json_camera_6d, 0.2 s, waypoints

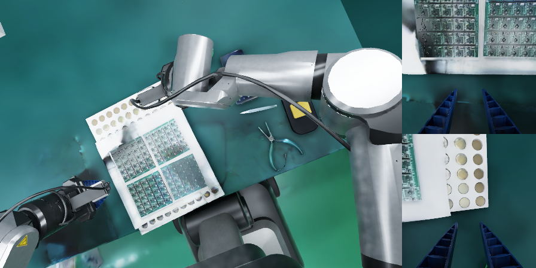R -80 -138 690, -24 -9 97, -42 -89 -18, 36. L -310 172 708, 29 -12 95, 46 89 -3, 41. Camera 741, -8 -1 -100
{"right": {"position": [-0.080, -0.138, 0.690], "rotation": [-0.876, 0.449, -0.178, -0.418, -0.889, -0.184], "gripper": 0.036}, "left": {"position": [-0.310, 0.172, 0.708], "rotation": [0.839, -0.449, -0.309, 0.463, 0.886, -0.030], "gripper": 0.041}}

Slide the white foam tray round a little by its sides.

{"right": {"position": [-0.078, -0.139, 0.703], "rotation": [-0.877, 0.446, -0.178, -0.420, -0.893, -0.165], "gripper": 0.000}, "left": {"position": [-0.310, 0.172, 0.719], "rotation": [0.836, -0.453, -0.310, 0.467, 0.884, -0.031], "gripper": 0.000}}
